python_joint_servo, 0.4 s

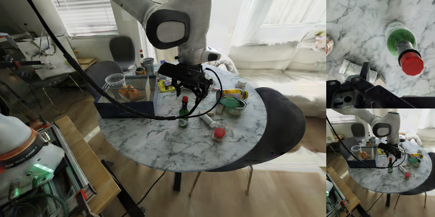R joints -8 21 -24 -110 12 131 -40, 542 -314 163, 2 -1 -100, -3 100 -1, 84. Camera 185 -529 494, 51 53 -68, 68 -73 -5
arm.servo_j([-0.144, 0.371, -0.413, -1.915, 0.213, 2.286, -0.706])
arm.gripper.move(0.084)

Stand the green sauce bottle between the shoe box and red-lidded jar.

arm.servo_j([-0.128, 0.265, -0.434, -1.893, 0.143, 2.147, -0.648])
